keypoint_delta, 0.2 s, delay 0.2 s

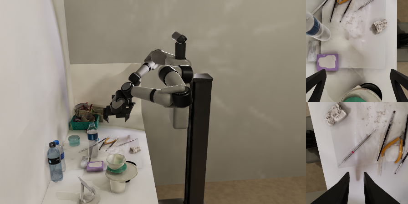R -169 752 1795, -2 94 -33, -100 0 6, 20. L -198 651 1491, -5 88 47, 99 -1 12, 89. Base. Camera 935, 0 34 94, 100 0 0

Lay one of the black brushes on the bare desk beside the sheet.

R500500500505500500496500500 L500500500 B520503500
